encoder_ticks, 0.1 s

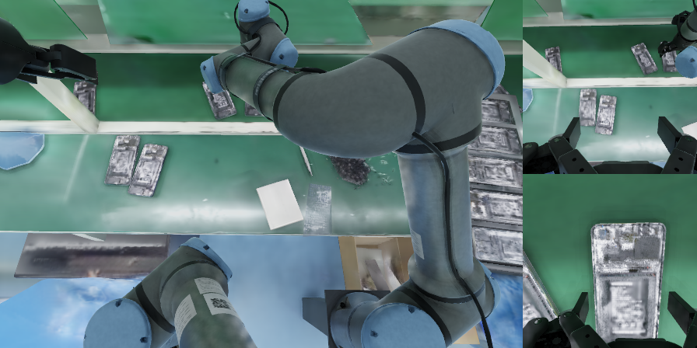R joints -59 -134 -78 -58 90 30, 688 25 -2, 0 0 -100, 0 -100 0, 87. L joints -46 -54 -111 -83 71 40, 375 303 418, 47 2 -88, 1 -100 -2, 88. Camera 76 -4 749, 39 1 -92, 1 -100 -1
1378,521,1158,1392,3074,2393,87,1527,1437,786,1099,2860,2501,88

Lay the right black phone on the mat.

1374,544,1162,1366,3074,2388,88,1527,1437,786,1099,2860,2501,88
